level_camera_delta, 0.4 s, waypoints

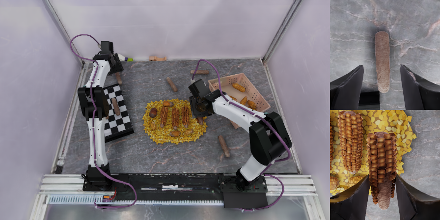R 130 868 462, -7 90 43, 98 0 17, 38. L -323 898 772, -13 80 58, 94 -8 33, 51. Camera 959, -3 87 49, 100 4 0

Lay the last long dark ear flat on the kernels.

R491525512505519502481 L500500500500500500501
